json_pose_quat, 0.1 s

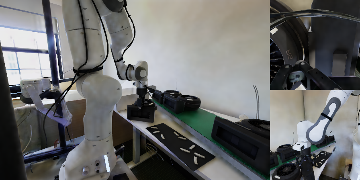R 346 206 83, 0 0 -100, -71 -71 0, 78. Camera -75 -438 381, 48 85 -20, 87 -49 1
{"arm": {"position": [0.346, 0.206, 0.083], "rotation": [0.001, 0.924, -0.382, 0.003], "gripper": 0.078}}

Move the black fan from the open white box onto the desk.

{"arm": {"gripper": 0.089}}
